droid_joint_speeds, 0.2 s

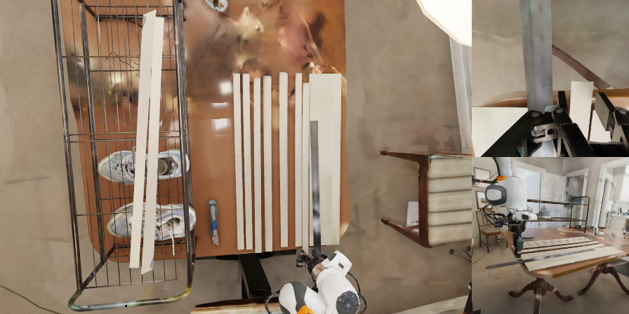R joints -7 13 -10 -162 19 176 -36, 327 -135 26, 1 -2 -100, 0 100 -2, 36. Camera 792 244 1122, -9 -9 -99, 0 -100 9

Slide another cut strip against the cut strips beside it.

[-0.01, 0.10, 0.06, 0.04, 0.30, 0.05, -0.22, 0.58]
